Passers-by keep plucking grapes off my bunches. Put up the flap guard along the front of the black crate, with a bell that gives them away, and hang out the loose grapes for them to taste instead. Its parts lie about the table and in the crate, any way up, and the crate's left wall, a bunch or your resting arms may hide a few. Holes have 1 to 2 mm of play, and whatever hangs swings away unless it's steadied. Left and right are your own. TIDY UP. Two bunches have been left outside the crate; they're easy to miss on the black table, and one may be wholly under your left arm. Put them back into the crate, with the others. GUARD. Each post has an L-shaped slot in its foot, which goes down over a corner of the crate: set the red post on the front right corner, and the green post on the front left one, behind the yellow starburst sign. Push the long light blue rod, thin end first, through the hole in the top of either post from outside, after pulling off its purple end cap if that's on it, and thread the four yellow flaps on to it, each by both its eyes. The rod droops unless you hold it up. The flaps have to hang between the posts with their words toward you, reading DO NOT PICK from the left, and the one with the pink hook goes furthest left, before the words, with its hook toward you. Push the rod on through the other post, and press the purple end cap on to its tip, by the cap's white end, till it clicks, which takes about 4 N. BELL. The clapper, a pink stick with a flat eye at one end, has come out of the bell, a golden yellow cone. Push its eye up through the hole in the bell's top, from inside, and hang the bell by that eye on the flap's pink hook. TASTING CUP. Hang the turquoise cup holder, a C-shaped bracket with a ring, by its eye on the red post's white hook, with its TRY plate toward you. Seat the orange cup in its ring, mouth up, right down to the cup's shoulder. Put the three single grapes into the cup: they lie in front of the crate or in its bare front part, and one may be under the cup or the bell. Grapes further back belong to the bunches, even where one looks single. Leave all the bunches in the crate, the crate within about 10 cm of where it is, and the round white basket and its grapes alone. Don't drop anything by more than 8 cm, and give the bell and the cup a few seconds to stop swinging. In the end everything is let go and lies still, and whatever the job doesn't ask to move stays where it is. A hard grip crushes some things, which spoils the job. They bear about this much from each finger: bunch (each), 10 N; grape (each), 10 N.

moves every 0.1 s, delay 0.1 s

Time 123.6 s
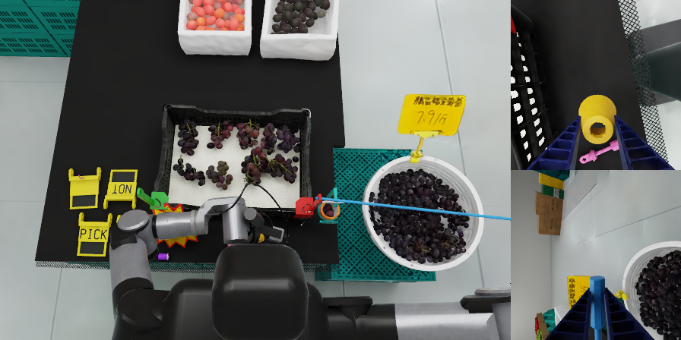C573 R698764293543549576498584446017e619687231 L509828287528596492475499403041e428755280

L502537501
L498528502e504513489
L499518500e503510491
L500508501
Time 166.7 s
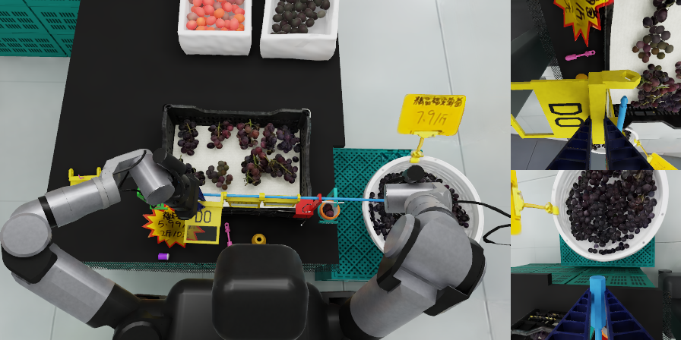C573 R610771308532593519497521402017e572650260 L468773306527596498504501600016e396683272

L516499499
L515499500
L510499500
L508499500
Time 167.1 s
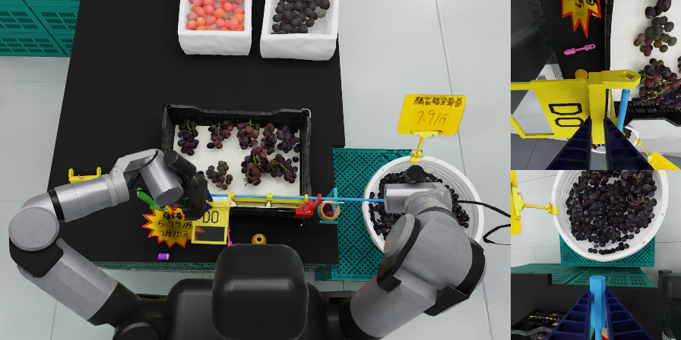C573 R610771308532593519497521402017e572650260 L473773305527596498504501600015e399682275

L510499500
L511499500
L509499500
L508499500
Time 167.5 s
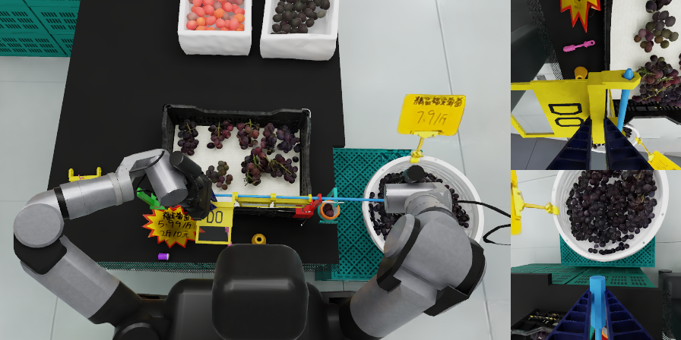C573 R610771308532593519497521402017e572650260 L476773305527596498505501600015e401682276

L507499500
L507500500
L505500501
L503499501
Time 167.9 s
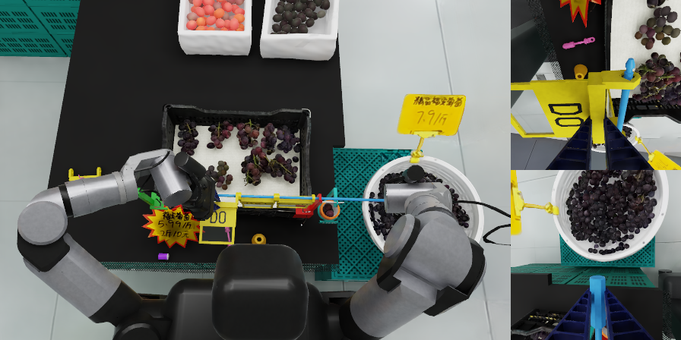C573 R610771308532593519497521402017e572650260 L478773305527596498504501600015e403681277

hold
hold
hold
L501502500511501499490
L501505500520500499490
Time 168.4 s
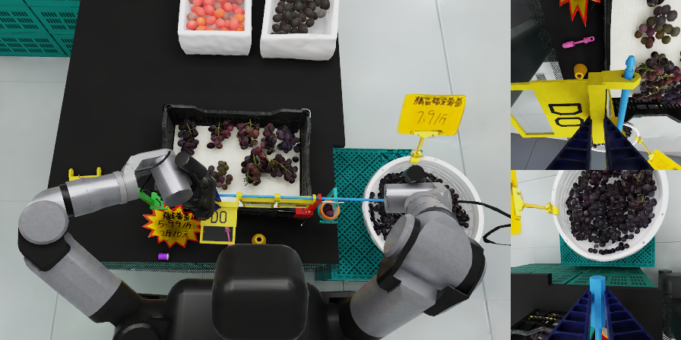C573 R610771308532593519497521402017e572650260 L479773307527596505504494600015e402681277

L501504493512501499514
L500502493502501500514
L499500499500500500511
hold
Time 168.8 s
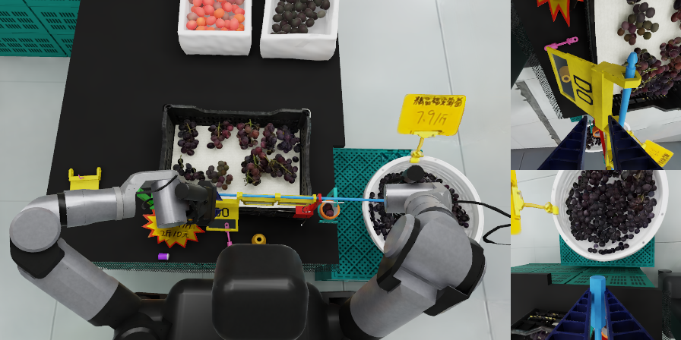C573 R610771308532593519497521402017e572650260 L479774305528595515505483598027e401679274

hold
hold
hold
L494484497
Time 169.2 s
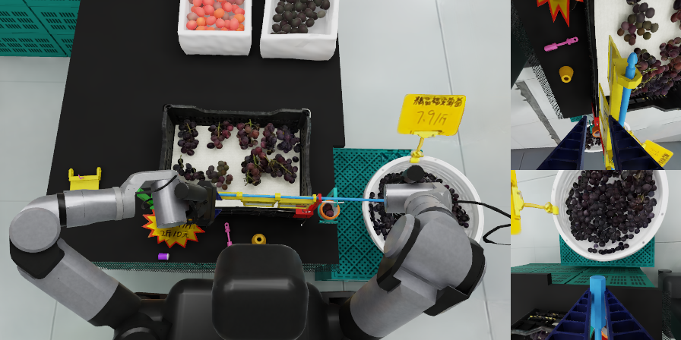C573 R610771308532593519497521402017e572650260 L479774305528595515505483598028e400679273

L489467495
L469466503502505502500
L450474509503509505500
L438482510503508505500
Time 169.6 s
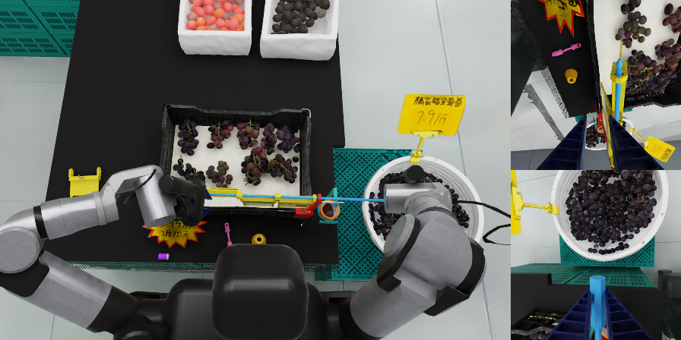C573 R610771308532593519497521402017e572650260 L469764304526596514511483598028e393678264

L437485508504509504500
L435492502506508504500
L434497497507508503500
L435506491510507502500
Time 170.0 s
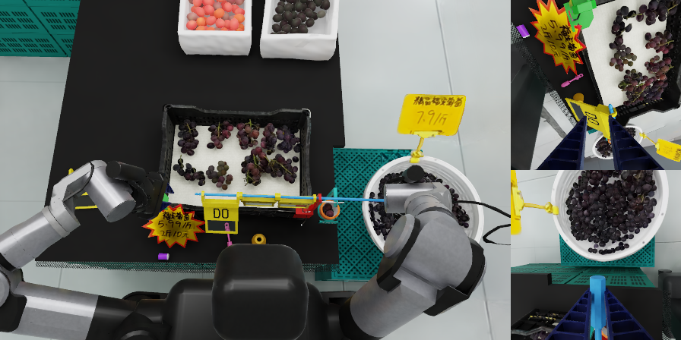C573 R610771308532593519497521402017e572650260 L443758307522596518527476593028e382684246

L435511490514506502500
L440522491518506502500
L444530496522506502500e501545427
L453541503524508504494e507544441
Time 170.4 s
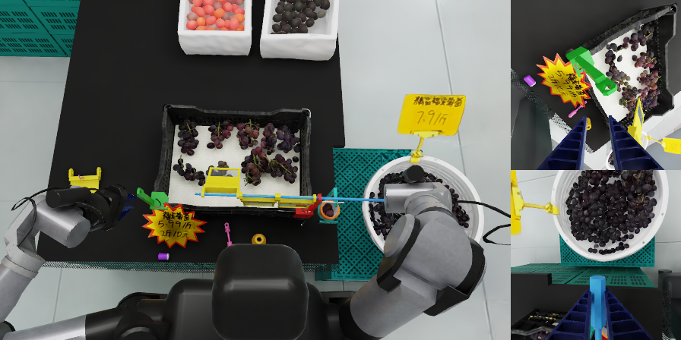C573 R610771308532593519497521402017e572650260 L416764305521590538539456581028e376696219

L463547514526509505494
L466552518522510510494
L466555520518510514500
L467554522512511518500
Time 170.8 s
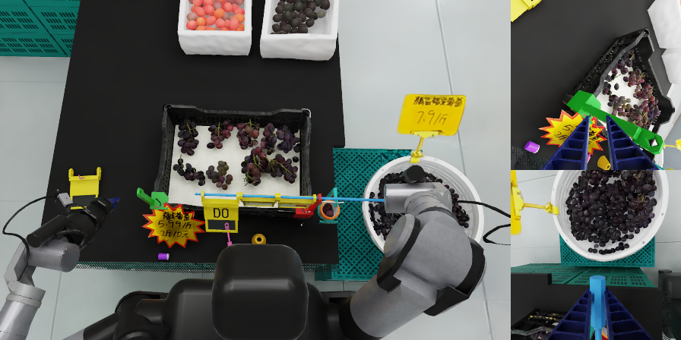C573 R610771308532593519497521402017e572650260 L400783311519574565557438554021e378711205

L464554521507511521500
L462551524502512524500e494526533
L460551525498511525500e498534534
L462546531496510526500
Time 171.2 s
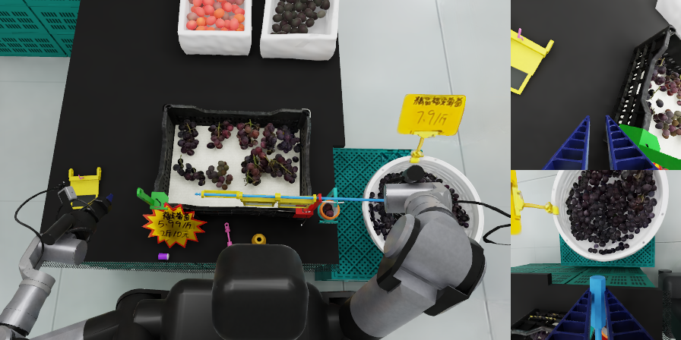C573 R610771308532593519497521402017e572650260 L384805320508573568582457537021e376721216

L463545533493510526500
L466541536491509525500
L466540538491508525500
L471534536491507521500
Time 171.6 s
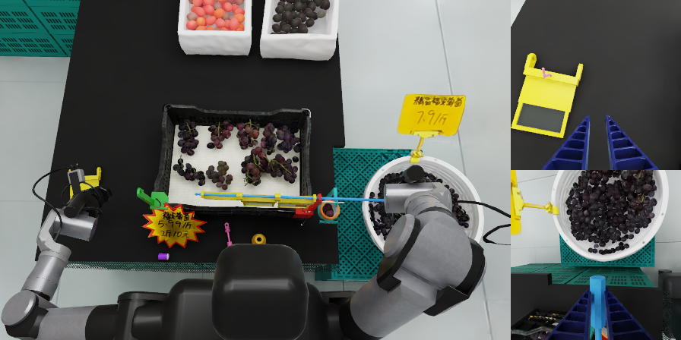C573 R610771308532593519497521402017e572650260 L369823334488579561597495525021e379736234

L474530531491506518500
L484515518495503510500
L495505505498500503500
L497500499
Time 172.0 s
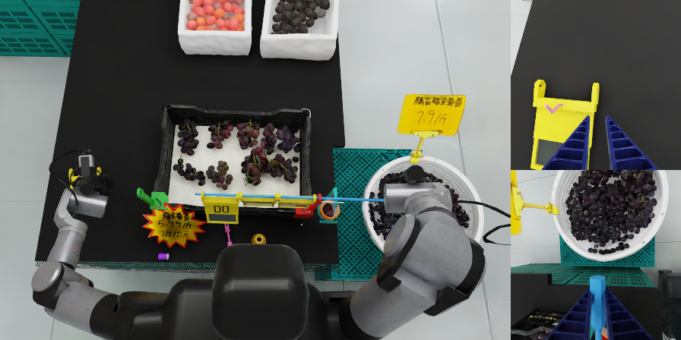C573 R610771308532593519497521402017e572650260 L362833344476580555597517517021e386744249

hold
hold
hold
hold
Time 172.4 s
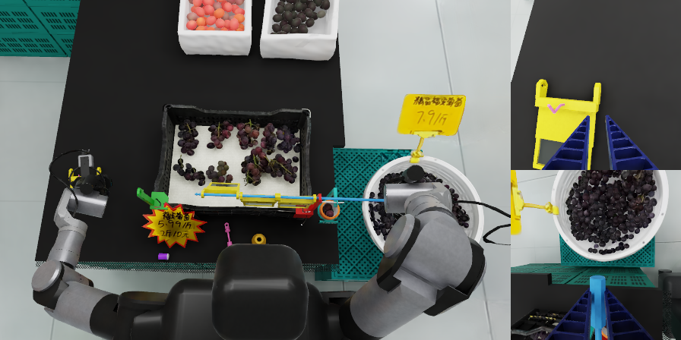C573 R610771308532593519497521402017e572650260 L362833344476580554597517517021e387744249

hold
hold
hold
hold
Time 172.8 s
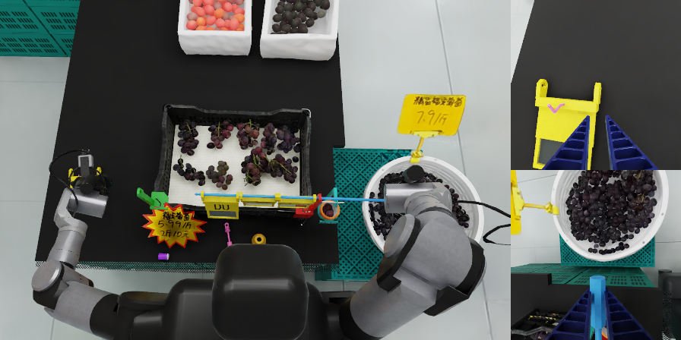C573 R610771308532593519497521402017e572650260 L362833344476580554597517518021e387744250

hold
L496509506
L494516511
L495514511
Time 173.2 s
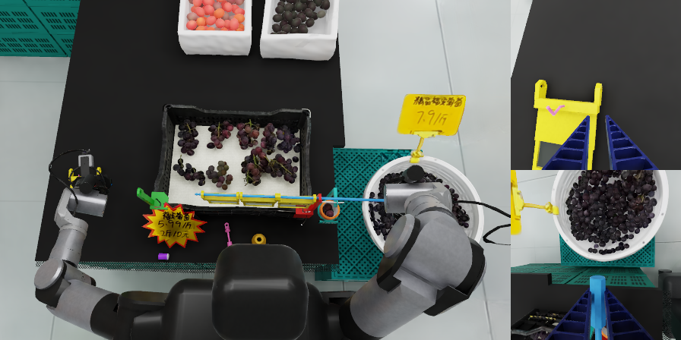C573 R610771308532593519497521402017e572650260 L361836345476581554597518517021e388746251

L495510509501499500500
L496509508
L497509508
L497505506
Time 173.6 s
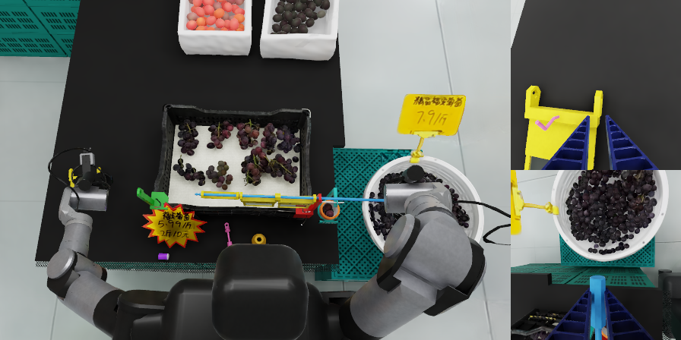C573 R610771308532593519497521402017e572650260 L359840348476580554597517518021e393749257

L498504505
L498504505
L499504505
L498503504
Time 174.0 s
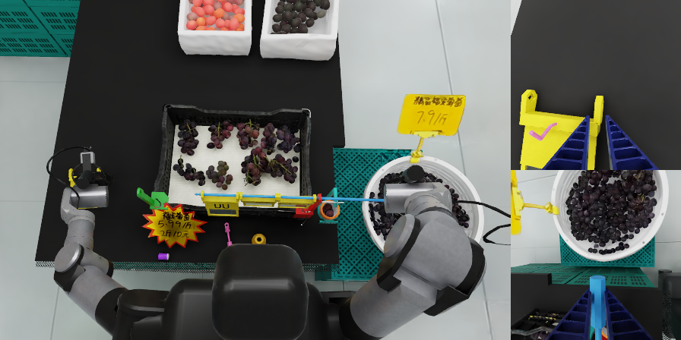C573 R610771308532593519497521402017e572650260 L358843350476580554597517518021e396750261

L499504504
L499503504
L499501503
L499500503501500499479
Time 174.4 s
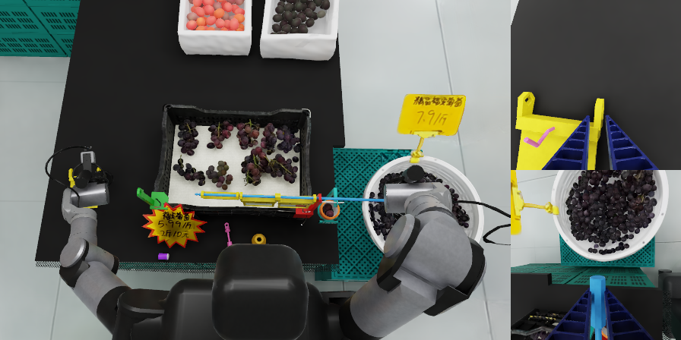C573 R610771308532593519497521402017e572650260 L358844350476580554597517518021e399750264

L500499502501500499480
L500499502501500500492
L500499501500501501493
L499499500500500500493
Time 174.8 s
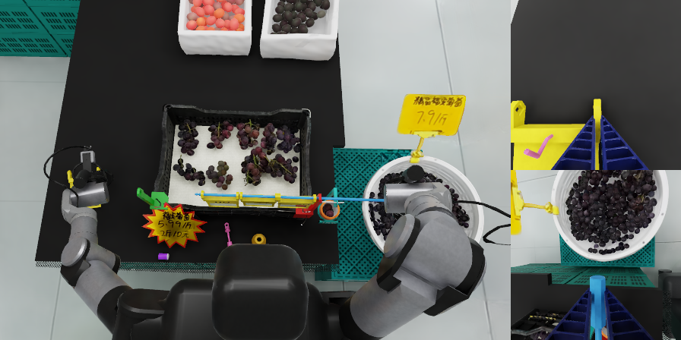C573 R610771308532593519497521402017e572650260 L358844351476580555597517517008e399750265

L500499500500500500493
hold
hold
hold
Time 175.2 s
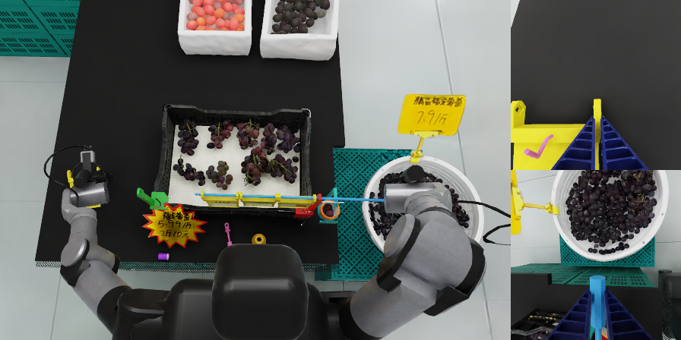C573 R610771308532593519497521402017e572650260 L358844351476580555597517518008e399750264

hold
hold
hold
hold
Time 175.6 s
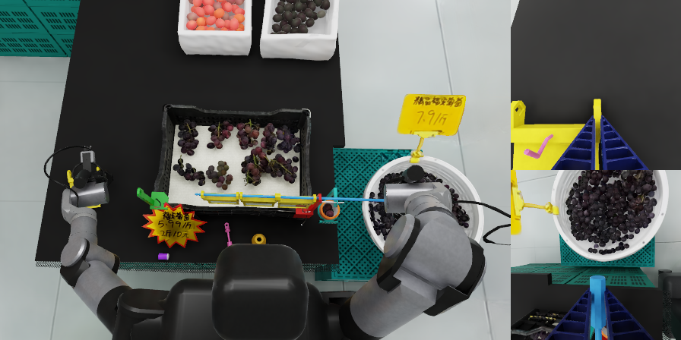C573 R610771308532593519497521402017e572650260 L358844351476580555597517517008e398750264

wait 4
L500487500
L500473501
L501458502
L504452502
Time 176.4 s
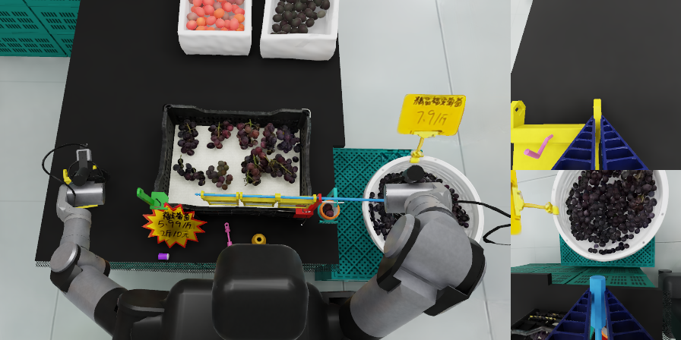C573 R610771308532593519497521402017e572650260 L357836351475580554597517519008e393746260

L515449501501506496493
L529451499501510493493
L541454494500513490493
L551456491499516487493
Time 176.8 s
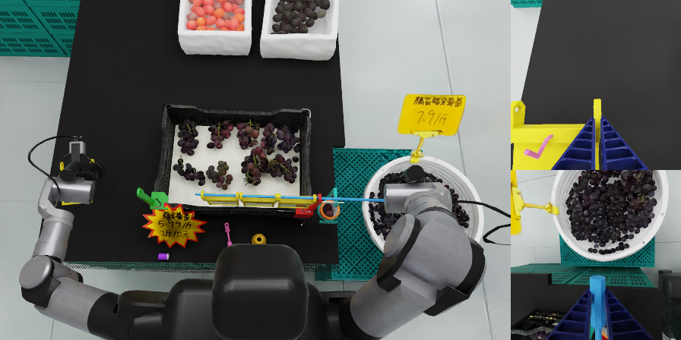C573 R610771308532593519497521402017e572650260 L365816350487582556599510510008e383735251

L550455489498516488493
L547454489497514489493
L546452491496512490493e495481495
L545450492496511491493e497484500
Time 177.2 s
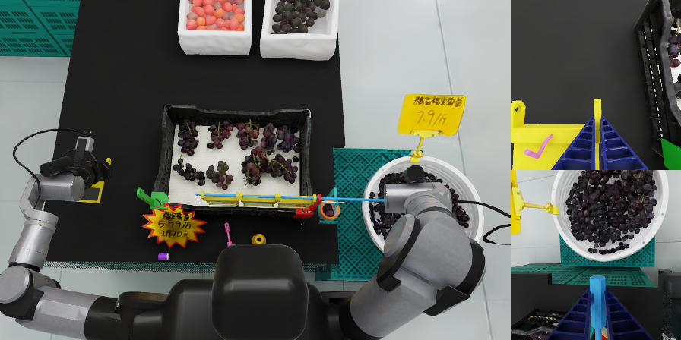C573 R610771308532593519497521402017e572650260 L385798345513584552599492489008e377723247

L543445497495507492493
L540443501494504493493
L542444498493500495493
L544449491492496497493
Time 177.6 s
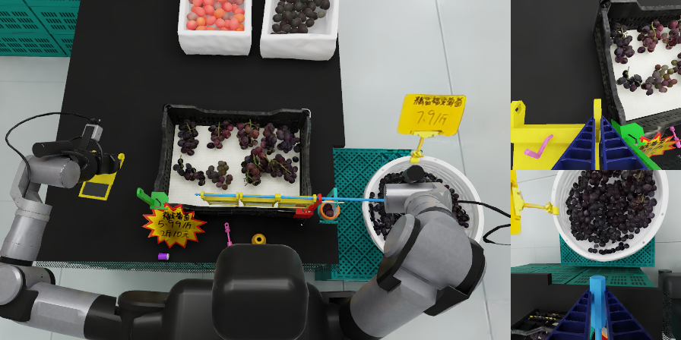C573 R610771308532593519497521402017e572650260 L402777342526587542596479483008e377715250

L549456482494496500493
L551461477495497501493
L553468472496499502493e504491510
L554469472497500502493
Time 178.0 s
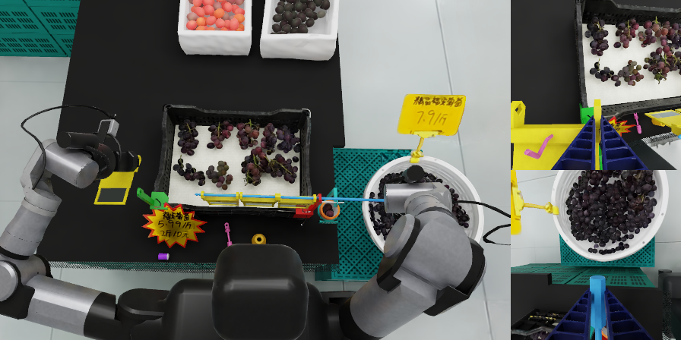C573 R610771308532593519497521402017e572650260 L421761333523591535597477493008e379708254

L557476470498501503493
L558480469498501505493
L555500467499502508493
L552516469500503511493
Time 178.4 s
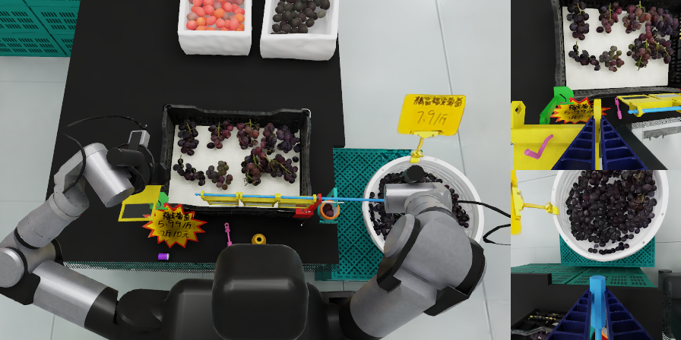C573 R610771308532593519497521402017e572650260 L443753320517594531599483497008e384707264

L534535475500504512493
L518544486501504512493e518506522
L506541490500502510493e511501512
L503531494500502507493
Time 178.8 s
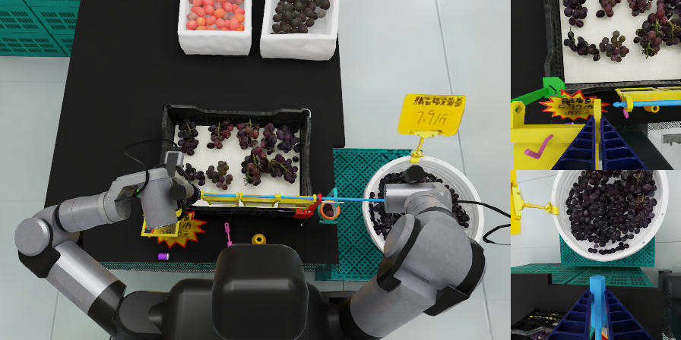C573 R610771308532593519497521402017e572650260 L454767312502595531600500495008e392711276

L502515498500501503493
L501505498
hold
hold
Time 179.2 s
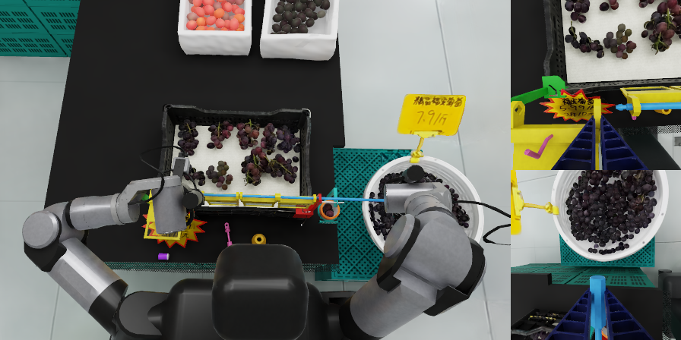C573 R610771308532593519497521402017e572650260 L454773311498595531600504494008e394712278

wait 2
L505500500501501499493
L509500499
L512501498
L512500499e507488507
L511499500e507484507
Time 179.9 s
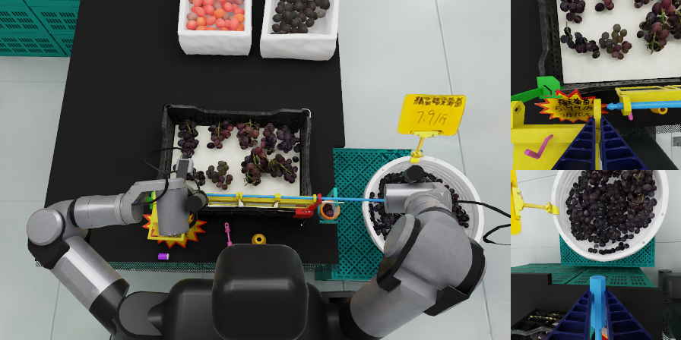C573 R610771308532593519497521402017e572650260 L458773310499595532600503493008e396712280

L510498502
L512499501
L512499500
R490500501 L503499500e502488501
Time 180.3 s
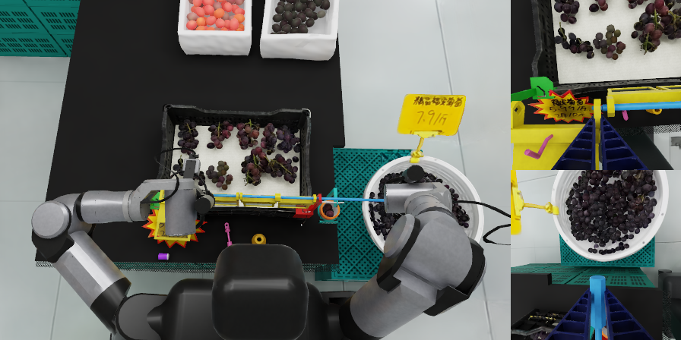C573 R610771308532593519497521402017e572650260 L462773311499595532600503493008e399709282

R480501501e492497500 L496498501e495484495
R473502501e490497500 L491497500
R470503499 L493499498499500500493
R469503499 L494499498
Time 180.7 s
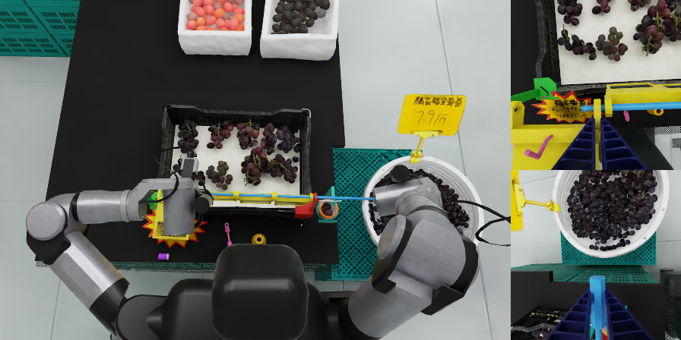C573 R604771309533592519496522402017e568649260 L460772311498595533600504494008e398705281

R470503499500499502490 L493499499
R471502500 L493499499500499500493e494490493
R472502500 L493499498e495489493
R481502500 L496499499
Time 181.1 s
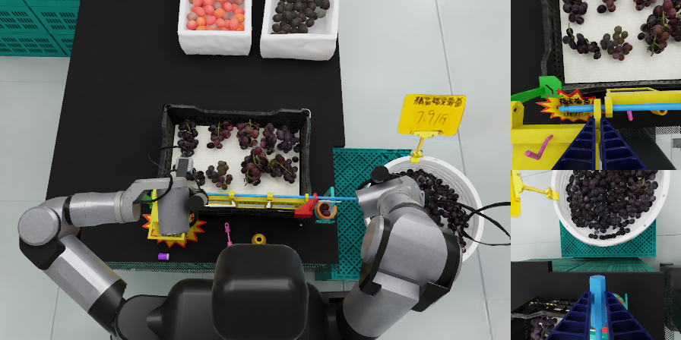C573 R594771309532593520496522403017e562649261 L456771311498595532600504495008e395703279

R483502500e499499499 L497499499
R482502499e499499498 L496499499
R480502500 L496499499
R486501500
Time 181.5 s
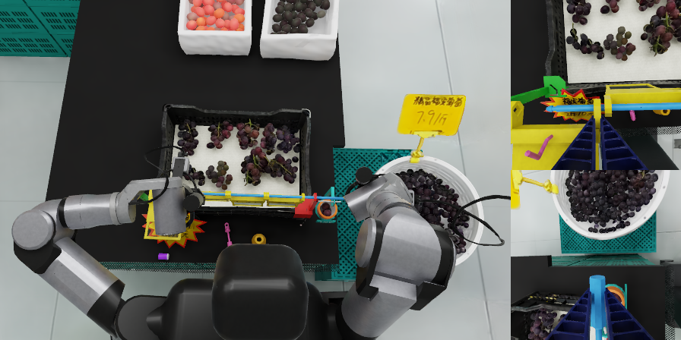C573 R587772310532593520496522403017e559648261 L454771311497595532600505495008e394701277

R489501500 L499500499
R489501499500499501490 L499500499
R489501499e504500498 L499500499499500500493
R490501500e507500499 L499500499e501494499
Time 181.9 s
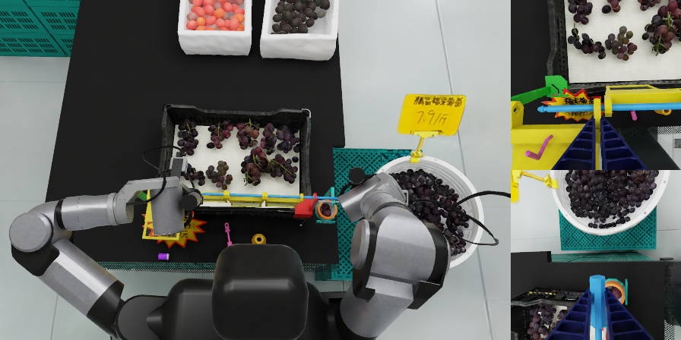C573 R584772310531593520496522402017e558648261 L453771311497595532600505495008e393701276

R489502500 L498500500e500493499
R489502500 L499499500
R489502500 L500499499
R491502499e509500499
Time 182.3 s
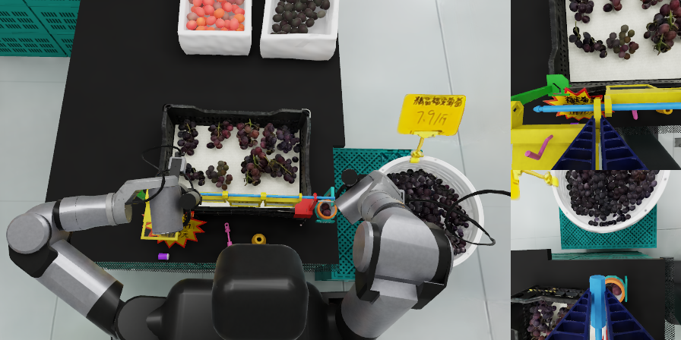C573 R582772310531593520497522403017e559648260 L452771311497595532600505495008e393699275

R494502499e511500499
R496502499
R496501499
R496501499
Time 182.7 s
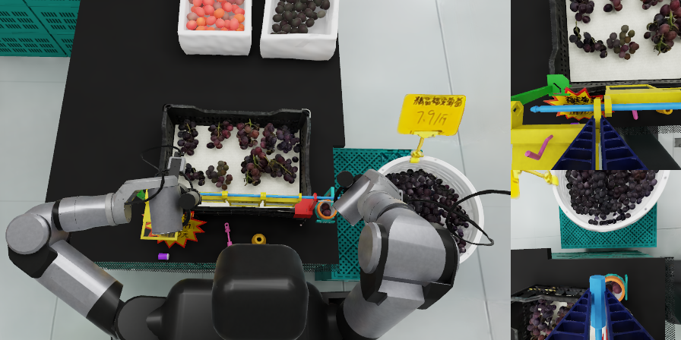C573 R581772310531593520497522403017e561648260 L452771311497595532600505495008e392699275

R496501499
R496501499
R496501499
R496501500
R497501500
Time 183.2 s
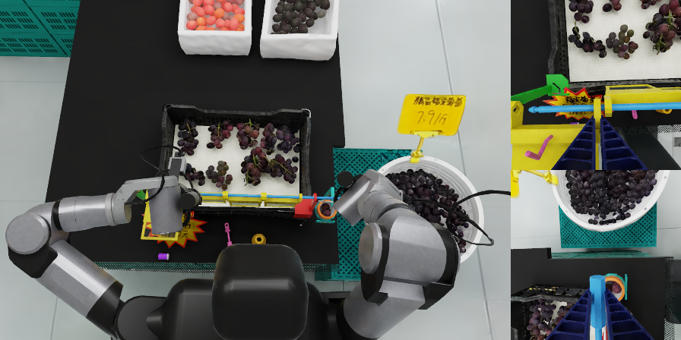C573 R581772310531593520497522402017e562648260 L452770311497595532600504495008e392699275

R497501499
R497501499
R497501500
R497501500
R497501500
R497501499
R498501499
R498501500
R498501500
R498501499
R498500499
R499499499
R499498499e512500497
R501498500500501499490e513501497
R501499501
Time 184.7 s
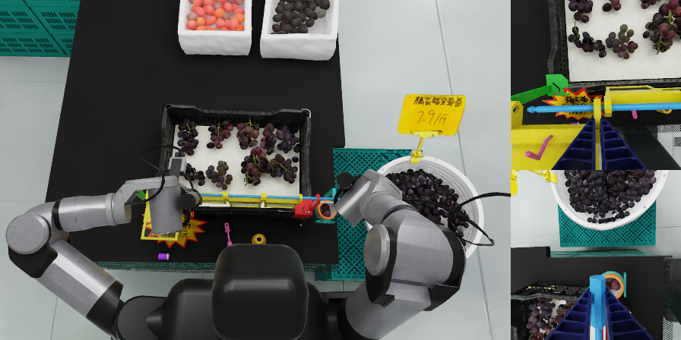C573 R580772309531593519497522402017e563648259 L453771311497595531600504495008e392699275

R501500502
R501501502
R501502502e515503500
R501501502e515503500
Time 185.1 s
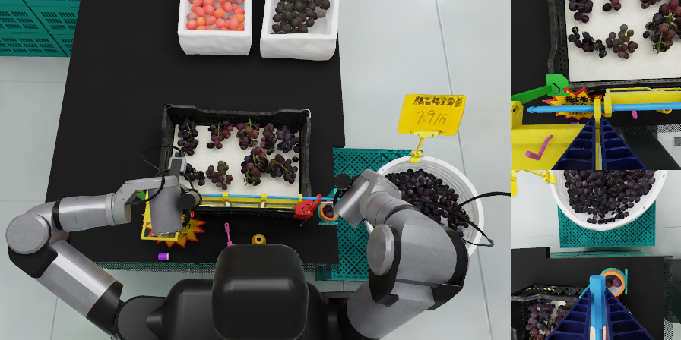C573 R580772309531593520496522402017e566648260 L453771311497595531600504495008e392699275

hold
hold
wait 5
L501500500500499499493
Re514503498 L502500500499499498493
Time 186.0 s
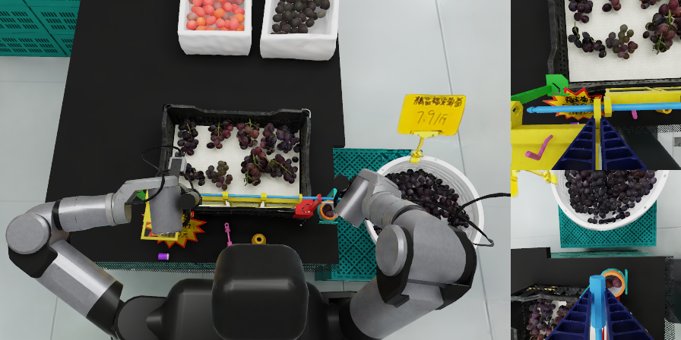C573 R580772310531593520496522402017e569649259 L453770311498595532600504495008e392699275

Re517504498 L503500500
L505501500499499498493
L508501499
L511501499
